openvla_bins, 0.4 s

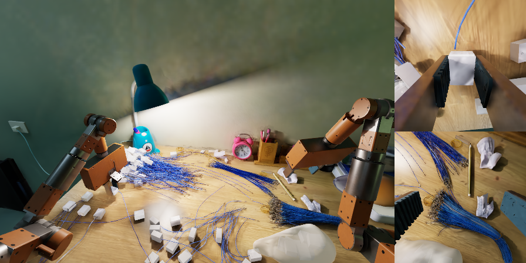R 348 135 635, -8 65 76, 98 -8 17, 88. L -324 221 720, 1 88 47, -38 44 -81, 24. Base. Camera 574, 0 -88 -47

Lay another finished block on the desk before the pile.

128 128 128 128 128 128 255 116 132 123 127 180 157 38 128 128 128
